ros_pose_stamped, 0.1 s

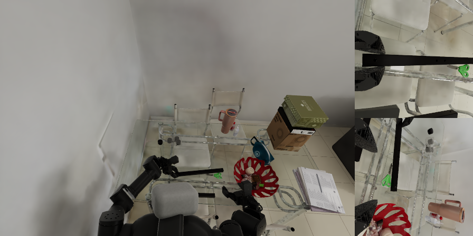R 379 -341 222, 79 21 -58, 26 -96 0, 92. L 526 1 23, 10 -57 -82, -99 -17 0, 25. Camera -119 -22 1303, 70 3 -71, 6 -100 1
right_pose: {position: {x: 0.3794, y: -0.3406, z: 0.2216}, orientation: {x: -0.880, y: -0.118, z: -0.457, w: 0.060}}
right_gripper: {position: 0.0924}
left_pose: {position: {x: 0.5265, y: 0.0008, z: 0.0227}, orientation: {x: 0.729, y: -0.614, z: 0.233, w: 0.196}}
left_gripper: {position: 0.0252}

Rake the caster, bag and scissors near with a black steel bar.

left_pose: {position: {x: 0.5267, y: 0.0031, z: 0.0230}, orientation: {x: 0.730, y: -0.614, z: 0.232, w: 0.194}}
left_gripper: {position: 0.0000}
